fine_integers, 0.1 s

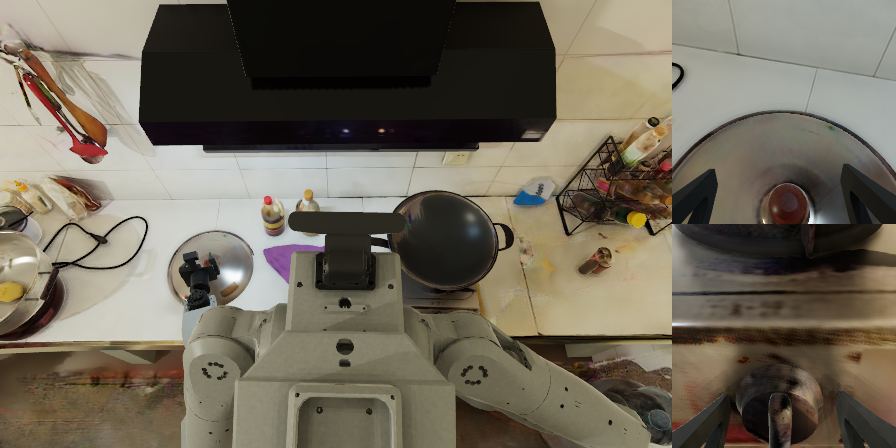R 230 -327 77, 89 0 -46, 0 -100 -1, 65. L 407 505 150, 88 29 -38, 31 -95 0, 75. Camera -155 4 1459, 48 2 -88, 3 -100 -1
22984,-32714,7696,-26760,27,-16347,6534,40746,50503,15046,-24436,-3904,-16312,7504

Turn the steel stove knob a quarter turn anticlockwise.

22978,-32727,7680,-26754,26,-16340,5911,40636,50538,15013,-24496,-3994,-16180,7668
